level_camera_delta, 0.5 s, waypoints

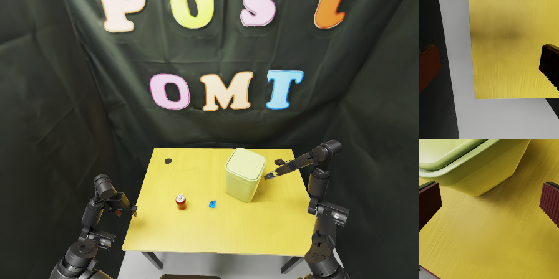R 320 898 606, -26 90 34, 88 8 47, 86. L -506 1089 469, 2 100 -2, 100 -2 -4, 86. Camera 1216, -2 71 71, 100 3 0

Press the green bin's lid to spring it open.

R475414511521481506500 L502500501500500500500
